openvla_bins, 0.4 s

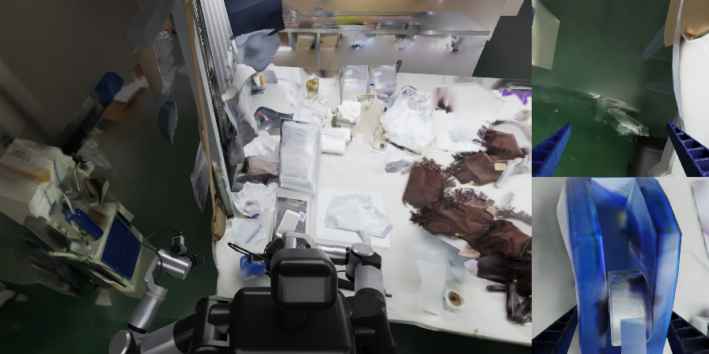R 2 398 1327, -37 46 81, -4 -88 48, 80. L -340 378 1265, -5 23 97, 98 -19 10, 102. Camera 1356, -3 -57 -82

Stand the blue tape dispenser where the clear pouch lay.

127 127 128 129 128 128 255 128 128 128 128 128 128 254
